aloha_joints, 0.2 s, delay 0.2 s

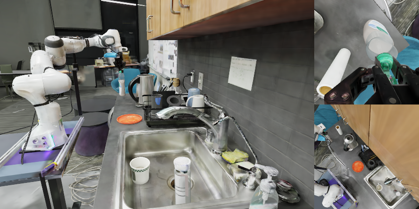R joints -73 -63 89 -77 65 93 -14, 407 604 364, 14 11 -98, -67 75 -1, 24. Camera 374 -1026 556, 20 93 -30, 98 -21 -1
[-1.271, -1.097, 1.548, -1.344, 1.137, 1.619, -0.240, 0.27]

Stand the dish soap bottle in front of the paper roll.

[-1.333, -1.144, 1.592, -1.275, 1.186, 1.641, -0.213, 0.00]
